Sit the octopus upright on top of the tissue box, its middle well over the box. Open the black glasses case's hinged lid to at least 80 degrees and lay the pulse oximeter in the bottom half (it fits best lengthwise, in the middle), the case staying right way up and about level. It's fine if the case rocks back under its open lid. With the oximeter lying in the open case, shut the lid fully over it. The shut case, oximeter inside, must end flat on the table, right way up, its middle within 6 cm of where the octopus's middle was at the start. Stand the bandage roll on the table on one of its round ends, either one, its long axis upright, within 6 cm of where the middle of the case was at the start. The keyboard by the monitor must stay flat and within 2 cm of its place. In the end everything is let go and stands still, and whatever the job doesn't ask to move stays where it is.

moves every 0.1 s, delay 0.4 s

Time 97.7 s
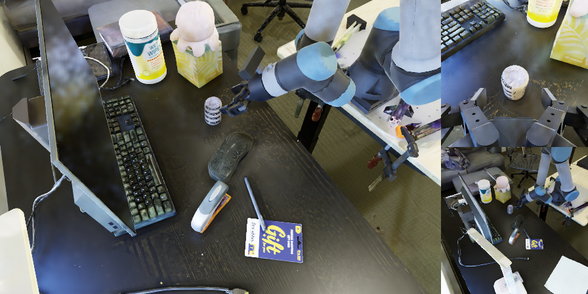C555 R504652396436571530542500591075

done
